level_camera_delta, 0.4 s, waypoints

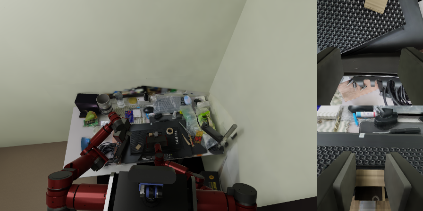R 6 1291 606, -10 54 83, 99 0 12, 26. L -201 1222 544, 20 98 -7, -30 0 -95, 51. Camera 1380, 2 83 56, 100 -2 0

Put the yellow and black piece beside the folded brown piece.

R499510511500500500496 L500500500500500500499
